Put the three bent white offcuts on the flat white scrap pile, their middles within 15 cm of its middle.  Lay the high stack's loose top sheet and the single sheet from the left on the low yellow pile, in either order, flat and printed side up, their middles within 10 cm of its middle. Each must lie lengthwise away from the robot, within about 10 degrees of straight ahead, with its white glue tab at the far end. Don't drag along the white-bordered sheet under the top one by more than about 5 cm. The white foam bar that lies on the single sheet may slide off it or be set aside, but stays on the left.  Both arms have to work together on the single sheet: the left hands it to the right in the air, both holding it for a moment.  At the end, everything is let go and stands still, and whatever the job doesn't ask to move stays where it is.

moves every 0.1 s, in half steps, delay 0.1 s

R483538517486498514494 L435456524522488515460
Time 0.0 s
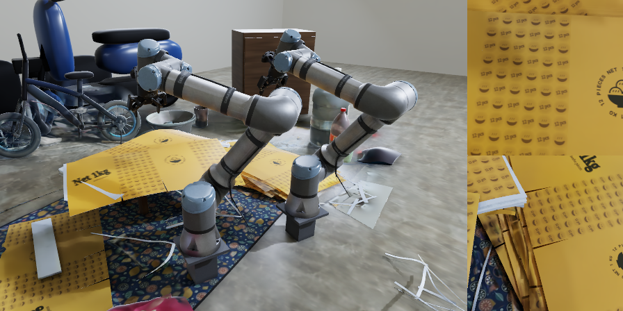C525 R541598645477587543587499549087 L412603572478588543588498548087

R464574531471494529494 L368412546543474528460
R447610548457492543488 L313362555565466543460
R437632557449490553488 L280324555579462551490
R432642563445490558487 L284302535586466555460
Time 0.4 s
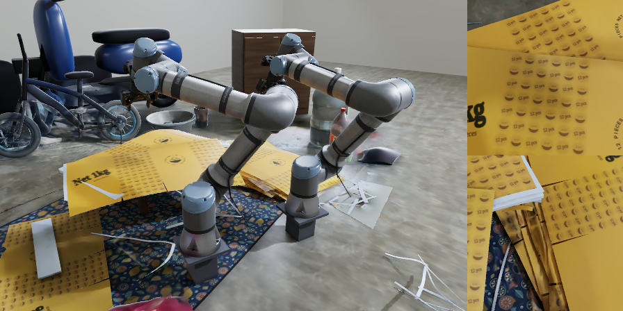C525 R537606647468589533586512550082 L399594577466578553583499555068

R433646566444490560488 L296290516585472557469
R432648568443490561487 L326296489579482557482
R432650568443492561488 L352306467572490557482
R432650568441492563486 L382334445561498552492
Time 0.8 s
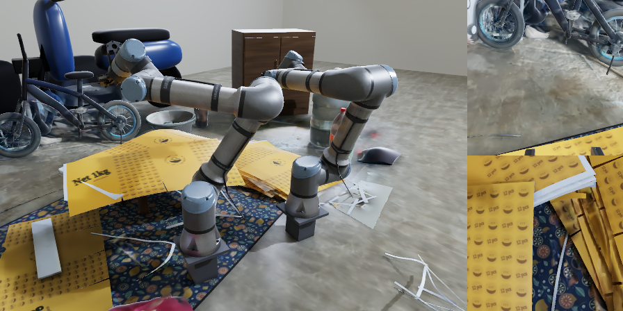C525 R528624655446584511577543547070 L373570580443545569576496565034

R432650568441492563488 L406360428554504549500
R430646563443488561488 L428398411541510542500
R428644557448486561489 L441428399533514537500
R426630546456484556492 L453464380523516529500
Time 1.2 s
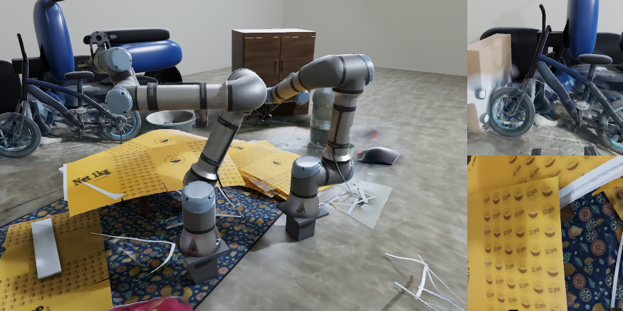C525 R519642663427567489560571536058 L360551572437515576577497564029

R426618535466482553493 L460490368517518522500
R425606522476480549500 L468514343509518514500
R425596511484478545500 L472528326507518509500
R424588502492476542500 L486540303502516505500
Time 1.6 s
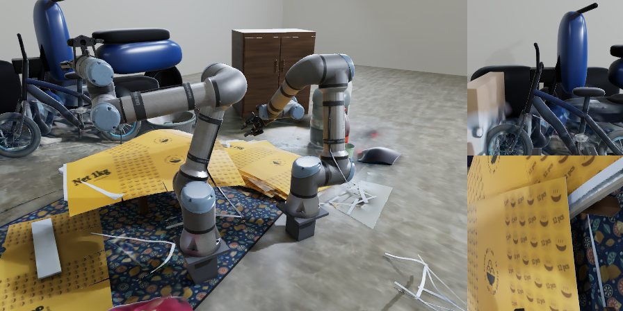C525 R509658667415544472537589527050 L354549555443501582582500557029

R421582494496474542500 L496546288500516504500
R418578489501472541500 L513554282497514501500
R417576487503472540500 L529564281492512499500
R438558488503480531500 L546576286488510497500
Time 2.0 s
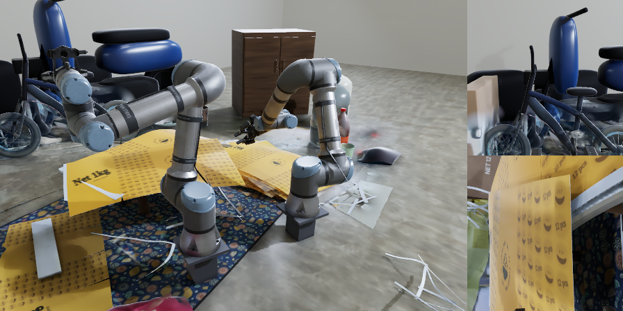C525 R501667667412530463520594528050 L353553533447500585585501553029

R456540491503486520500 L560586289483510495500
R475522497502492512500 L576598291477508493500
R487512499500496506500 L589608292474508490500
R494506500 L573586342478506491500
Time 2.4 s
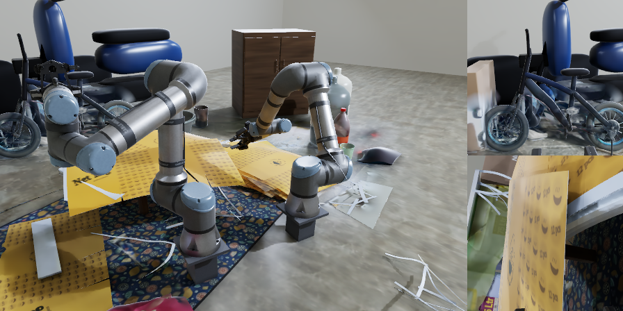C525 R495672665412522457508595531050 L360564504451507587587503549029

R496502500 L554562392483504493500
L533536438491502496500
L517518468
L508508484
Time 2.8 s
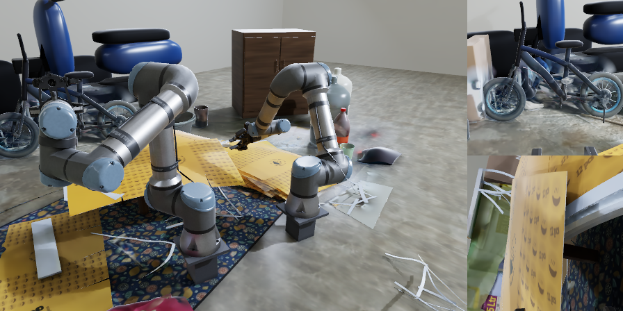C525 R494673665412520457507595530050 L367571492453514587588504547029

L503504493
hold
hold
hold
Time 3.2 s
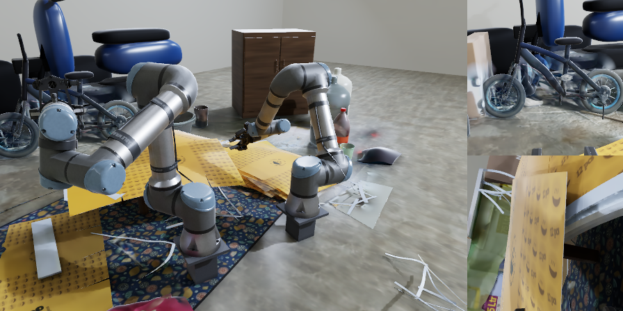C525 R494673666412520457507595530050 L367572490453515587588504547029

hold
hold
hold
R478506489
R455510478
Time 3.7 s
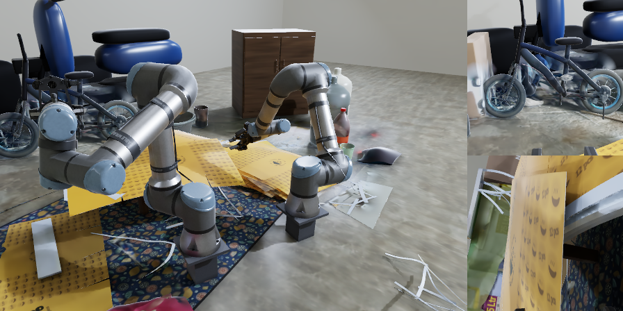C525 R494673665412521457507595530050 L367572490453514587588504547029

R433516467
R417522461
R416518458500498500492
R417512459500498500492
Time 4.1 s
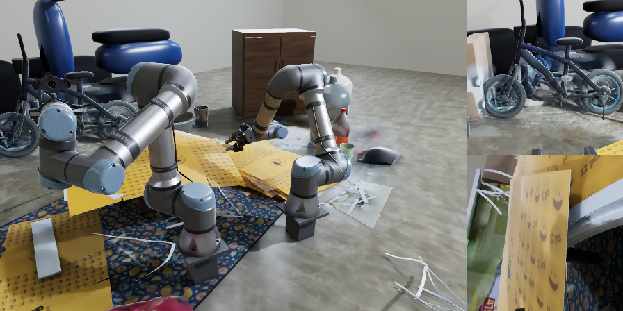C525 R487674663412521457508595531050 L367572491453514587588504547029

R436486466497500501479
R453464477495502502479
R471444486494504504472
R481430493492504503473
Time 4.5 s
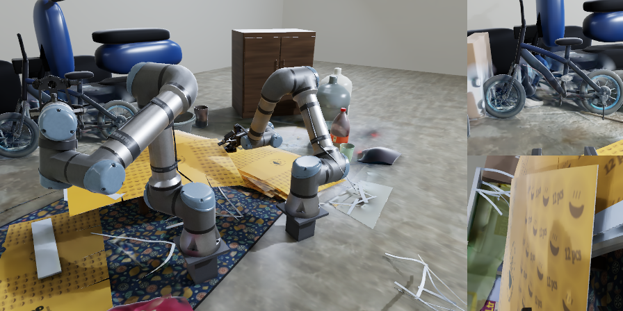C525 R478672659412520457507595530032 L367572491453514587588504547029

R486424497491506505472
R487418499491506505475
R476406506490514503480
R463396513488522502484
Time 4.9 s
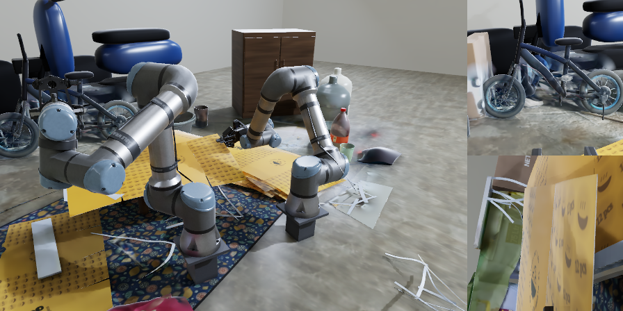C525 R477665658411518458507596527011 L367572491453514587588504547029

R448386522487532499493
R435380528486540499495
R448410522488532497500
R461436517492524499500
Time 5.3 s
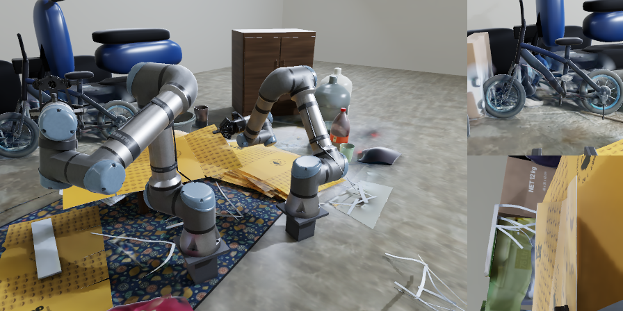C525 R471651661406517470511597520003 L367572491453514587588504547029

R477458508496514500500
R488478504497506501497
R495488502
R497494501
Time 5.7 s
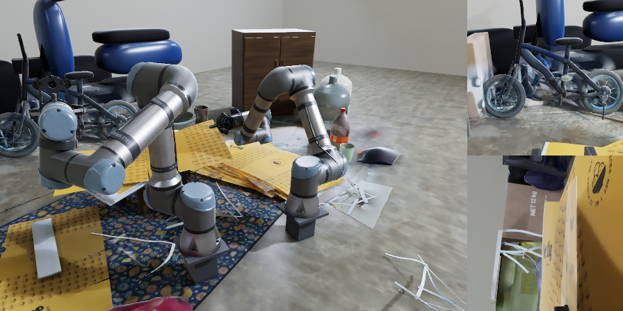C525 R468646662405516475512598518003 L367572491453514587588504547029

R497496501
hold
hold
hold
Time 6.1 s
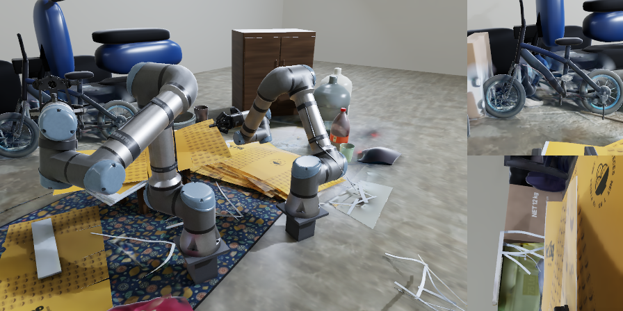C525 R468645662404516475512598518003 L367572491453514587588504547029

hold
hold
hold
R504462495495514513497 L518520471493500495500
R507456494493516517497 L518520471493500497500
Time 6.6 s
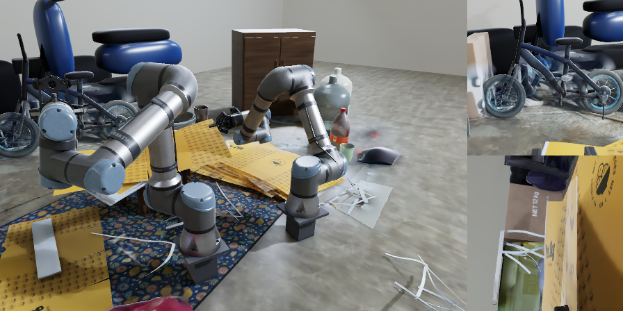C525 R468645662404516475511598518003 L367572491453515587588504547029

R511412487489532532497 L534538442488500493500
R513378484487540544497 L549554420482500491500
R516344482485546554497 L564570398479498487500
R517318485486546563497 L576584384474498483500
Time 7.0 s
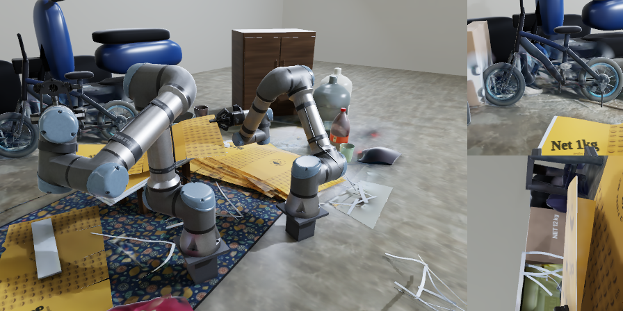C525 R468636661401505486503599514003 L371576485454520586588505547029

R518296488490544569497 L584594374472496483500
R537270504494538575497 L591600368469496479500
R557250520496532580497 L594604365468494477500
R591238547500528582497 L600608361467492474500
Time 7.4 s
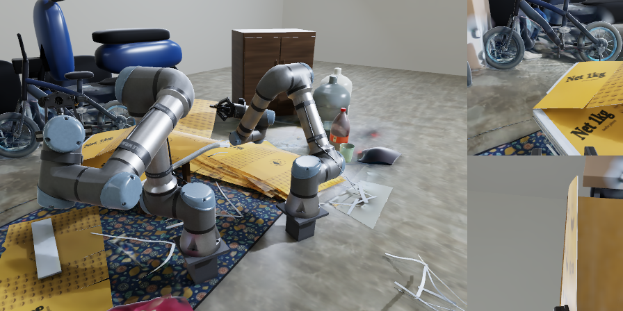C525 R470613661403478505479597511003 L380587470454532583588504547029

R620232567502524581497 L604612358466490472500
R644274583506524567497 L609614354464488471500
R658318595506526554497 L615616350463486468500
R673378607506534535497 L621616346462484466500
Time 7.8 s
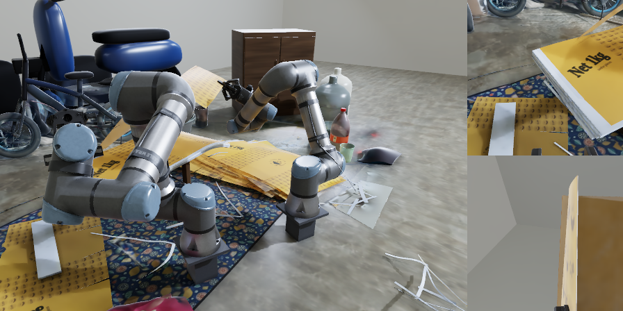C525 R482583668415449516451586516003 L393600453456549575587501550029

R683426618505542521497 L627616342462482466500
R699460633503554510497 L633614338461478463500
R712478644500562504497 L638614335460476460500
R724488656500568500497 L644610331460474460500
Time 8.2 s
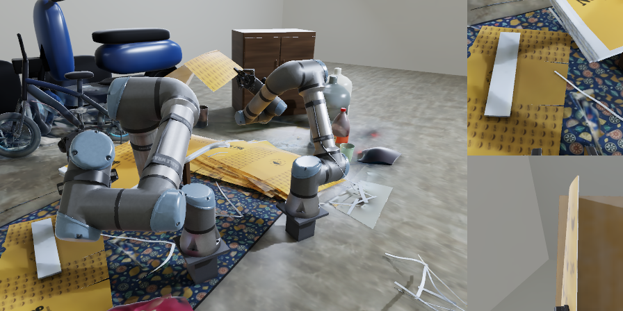C525 R506572685426440530446580528003 L409615432460568561582497557029

R733492661499572497497 L650606327459472458500
R734496664497570497497 L658602324459468458500
R732500663495568496497 L663596322457466457500
R721508652493560495497 L671590318457464457500
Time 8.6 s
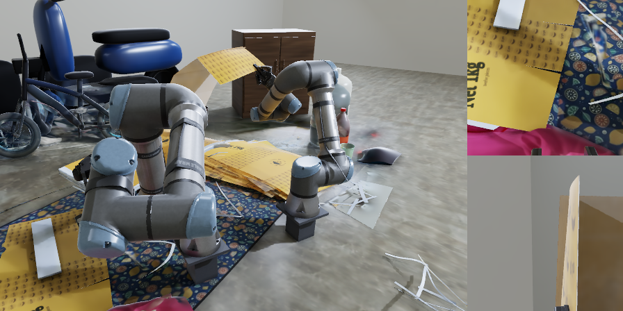C525 R530571702436440548456580540003 L425626414466582546575495566029

R713512642494552493497 L678584317455462456500
R705558635488542491497 L686574313454460458500
R699602628484536487497 L690566313452458457500
R679650612479528483497 L647548356463466468500
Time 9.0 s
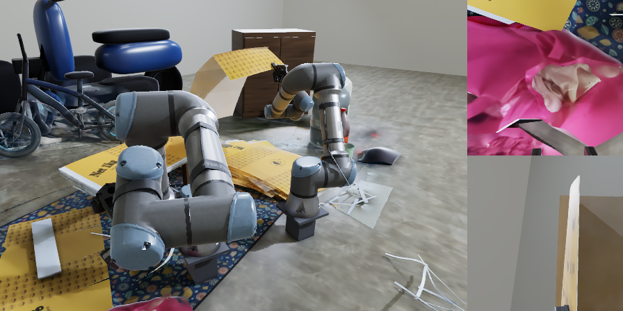C525 R555573719447444563468582547003 L446637392476594525563496577029

R662686596473524481497 L603530403475476477500
R635686549471516480497 L559516444485486488500
R616678507471510480497 L530508473494492493500
R619660439471506480497 L514504486
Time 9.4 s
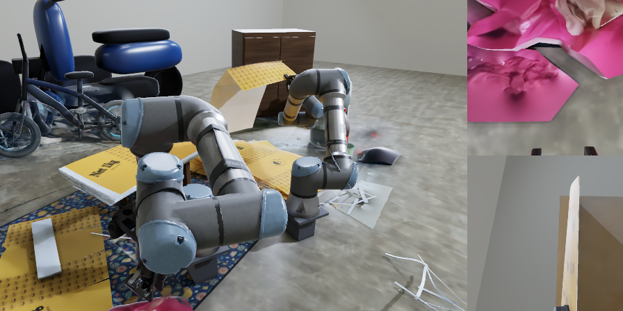C525 R575592731450454574479589541003 L460641378484598510554500584029

R627646385473504481497 L507502494
R633638344471502480497 L503502497
R636632319470502477497
R626634318463500474497
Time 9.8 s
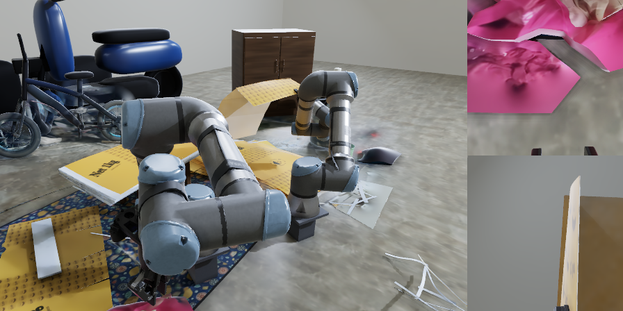C525 R592613718448470580489595529003 L461642377485599509552500585029

R616640322457500472497
R602652334448500469497
R590660342444500467497
R578670357442500468497
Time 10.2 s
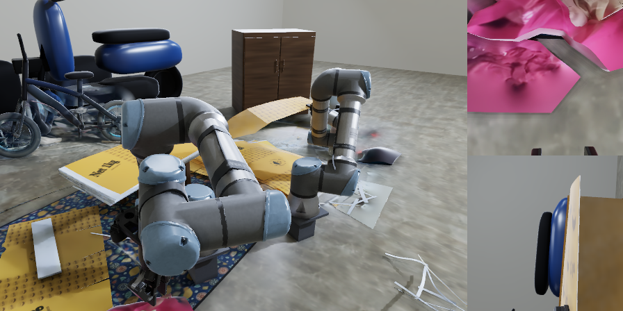C525 R606631698445493584502600510003 L461642377486598509552500585029

R568678368445500470497
R558692381448502473497
R550706391450502474497
R538706403458504477497
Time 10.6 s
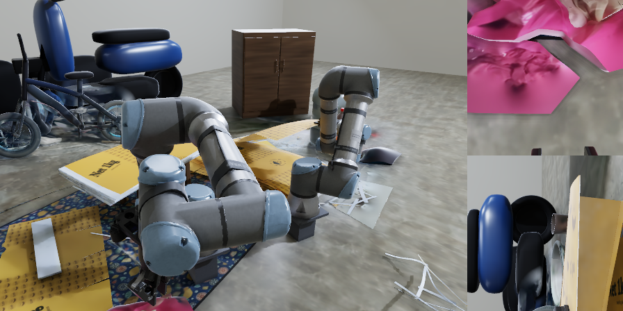C525 R614650684446516583513599489003 L461642377485598510552499585029

R529702415461504480497
R513686423468504483497
R502672430474502485497
R482652431479502487497
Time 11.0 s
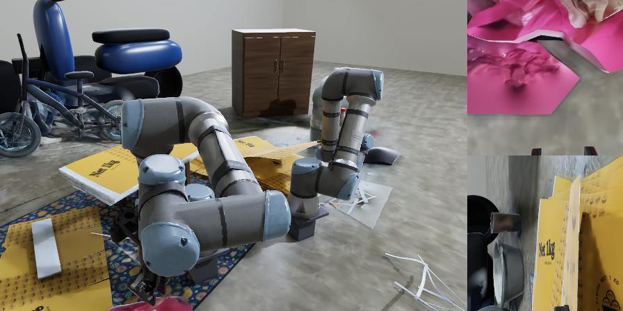C525 R617674674450534579522594473003 L461642377485598510552499585029

R467638431482502491497
R450618431486502492497
R434602429490502494497
R446572446493502495497
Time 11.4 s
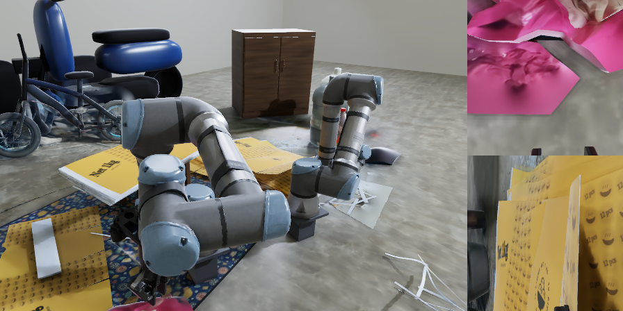C525 R614691666452543577526590466003 L461642377485598510553499585029

R461546463
R477526478
R489512489
R494506493
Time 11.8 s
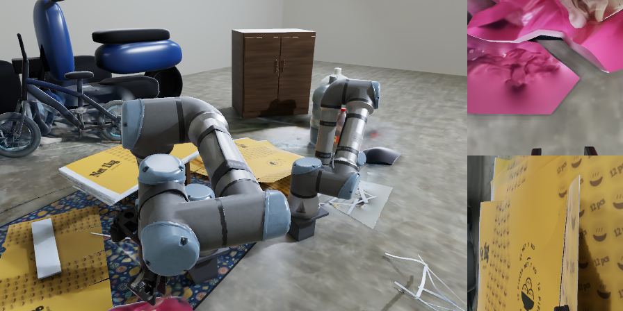C525 R609698661453545576527589464003 L461642377485598510553499585029

R499502497
hold
hold
hold
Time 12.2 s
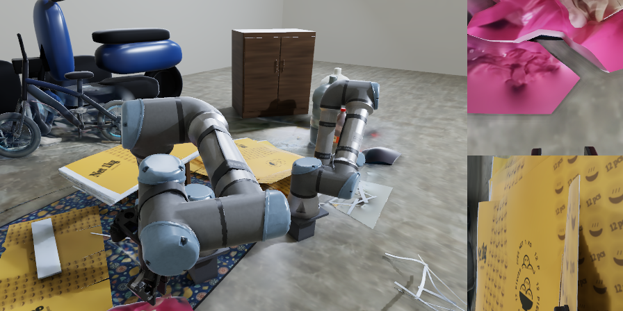C525 R608699660454545576527589464003 L461642377485598510552500585029

hold
hold
hold
hold
hold
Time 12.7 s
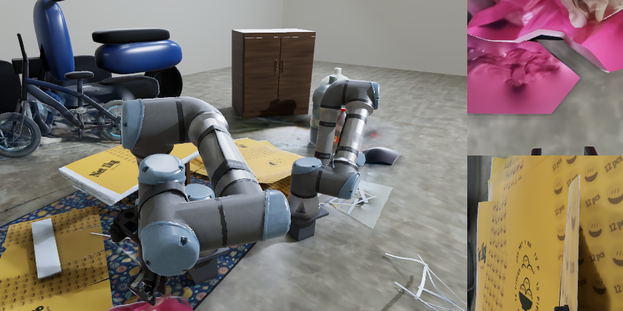C525 R608699660454545576527589463003 L461642377485598510552500585029

hold
hold
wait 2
R500512489500500500518
R502522479500498500518
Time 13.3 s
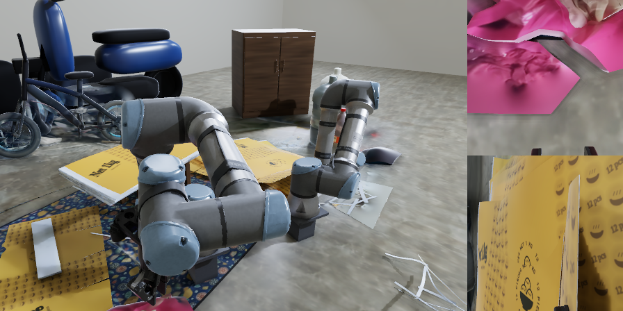C525 R608698660454545576527589464003 L461642377485598510552500585029

R508546464497498501527
R512568453496496500527
R520582443496494500522
R525590437496494499513
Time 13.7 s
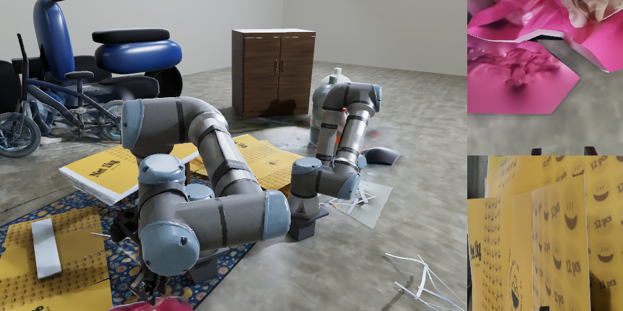C525 R609703657453546576527589464024 L461642377485598510552500585029

R536578426494496498507
R544564416494496498505
R549534414491498496500
R552508413488498493500
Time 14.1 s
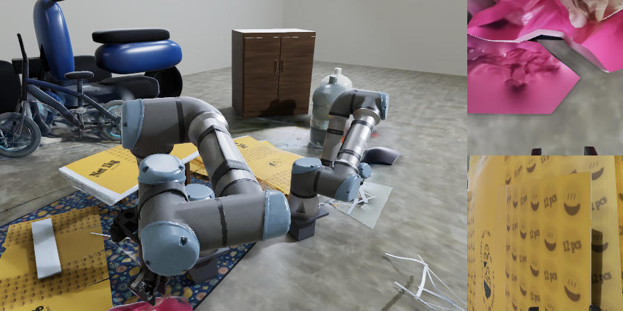C525 R613712649452547574529588462034 L461642377485598510552500585029

R541456430481500488500
R531410448476500484500
R518374464471500482500
R510352474466500478500
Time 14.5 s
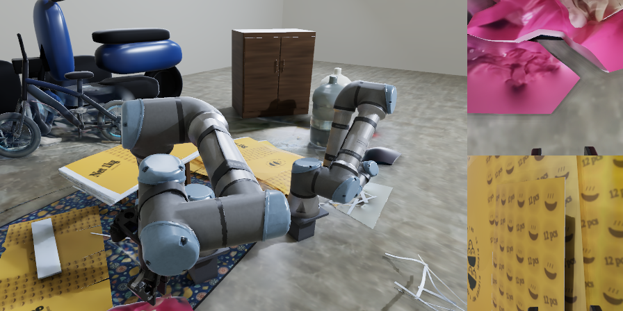C525 R619706640455556569534583455034 L461642377485598510552500585029

R449396476456508474515
R392448474449514471515
R339494471442522468525
R310524470438528467525
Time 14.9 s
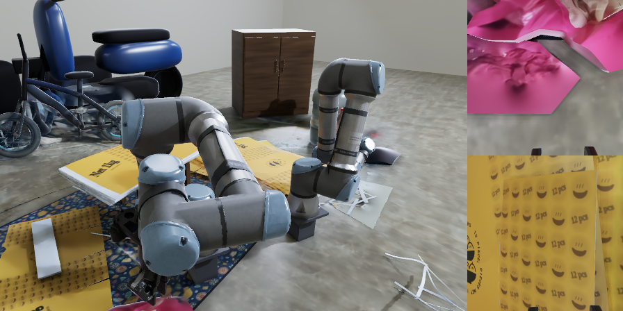C525 R612695637463573558540568439045 L461642377485598510552500585029

R295530468437532464516
R290530464437532464512
R286524458434534465505
R280518454432534466500
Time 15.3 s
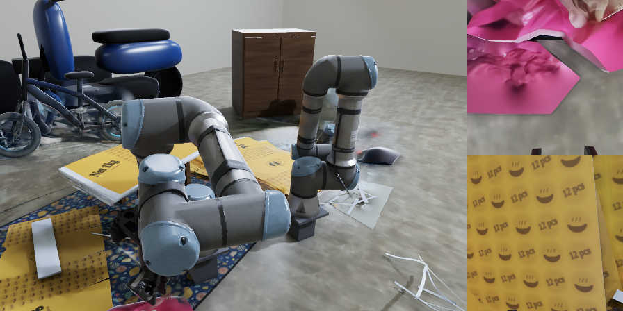C525 R587699634480590538539543419060 L461642377485598510552500585029

R276512446431534468500
R273504438432534471500
R274500423445534476500
R280498415458534481500
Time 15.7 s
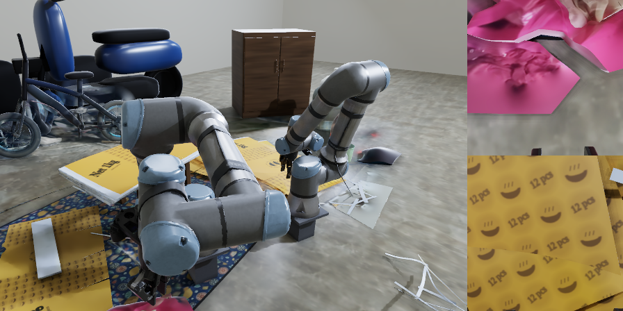C525 R563701629492599515532517407061 L461642377485598510552500585029

R287502403473534487500
R291506393484534492500
R298512381491534494500
R303518373494534498500
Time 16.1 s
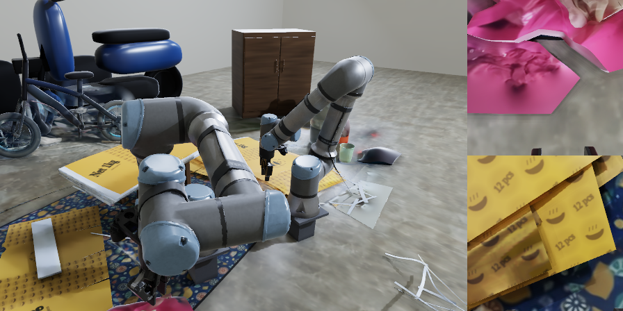C525 R537700619499600502518502402061 L461642377485598510552500585029

R311524365496534499500
R315530358498534499500
R319534353500532500500
R323538350500532500500
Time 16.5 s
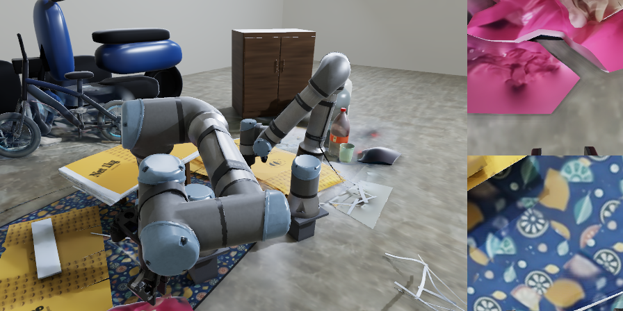C525 R514703604500600500504500400061 L461642377485598510552500585029

R366530382500524500500
R409522419500516500500
R450514452500510500500
R475508475
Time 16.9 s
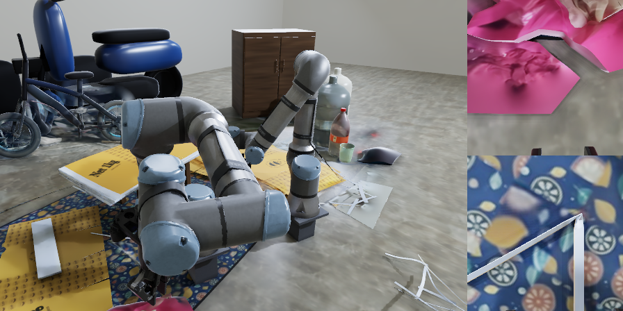C525 R497706589500600500493500400061 L461642377485598510552500585029

R490504487
R496502494
hold
hold
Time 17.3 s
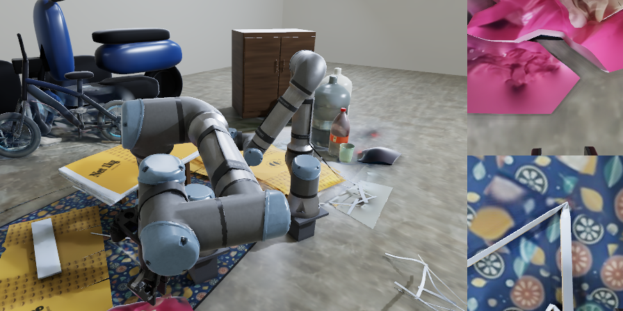C525 R494707587500600500492500400061 L461642377485598510552500585029

hold
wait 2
R501540498
R501578492
R503616488
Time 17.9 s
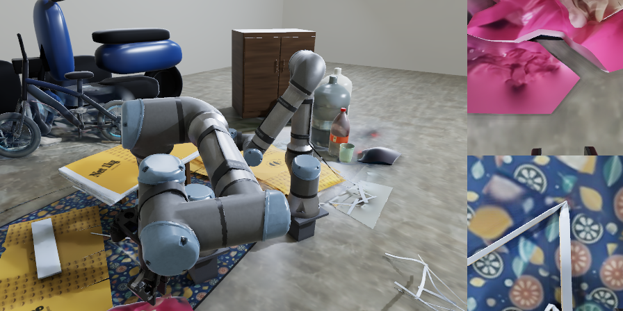C525 R494708587500600500492500400061 L461642377485598510552500585029

R502640484
R503630486
R504614491
R504584495
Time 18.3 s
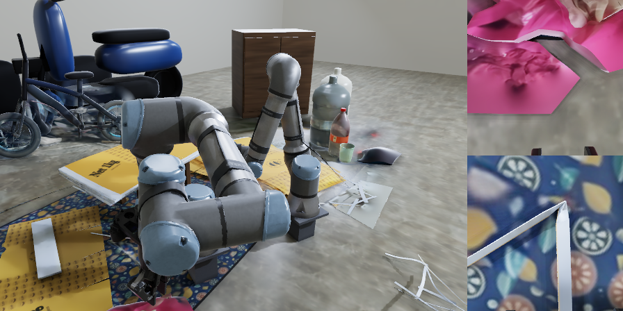C525 R494723585500600500492500400061 L461642377485598510552500585029

R503560497
R503540499
R503528499
R501518498501502498460
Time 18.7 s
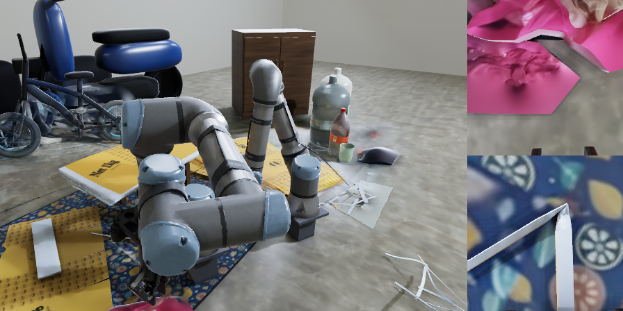C525 R494731585500600500492500400061 L461642377485598510552500585029

R501512498501502498460
R501506498501502498460
hold
R500502500500500500460
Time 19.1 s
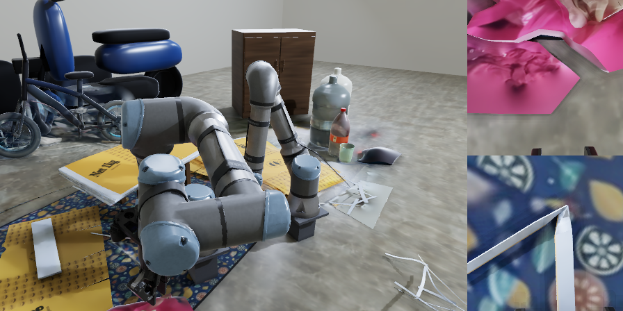C525 R494733585500600500491500400043 L461642377485598510552500585029

R500502500500500500463
R500500500500500500477
R500500500500500500478
R500492500500500500486
